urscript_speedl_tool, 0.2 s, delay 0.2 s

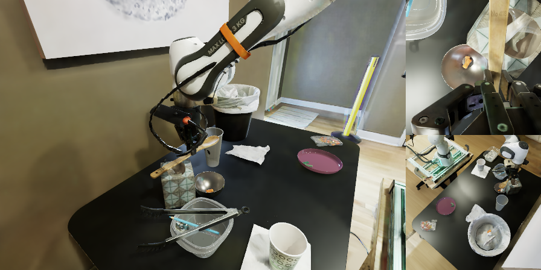R -50 361 573, 0 100 0, -73 0 69, 16. Camera 567, -1 47 88, 100 3 0

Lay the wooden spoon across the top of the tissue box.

speedl(in_tool([0.029, 0.026, -0.003, 0.00, 0.00, 0.00]), a=5)
rq_move(255)
